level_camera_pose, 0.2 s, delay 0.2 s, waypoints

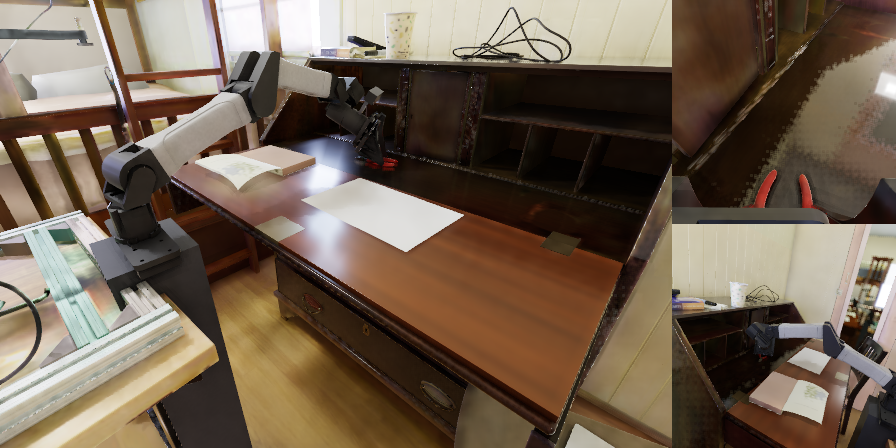R 121 291 887, 82 51 -26, -30 -1 -95, 48. Camera 303, -1 49 87, 100 2 0
R530573472582551474470499405048

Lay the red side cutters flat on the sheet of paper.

R529559465582551474470500405038
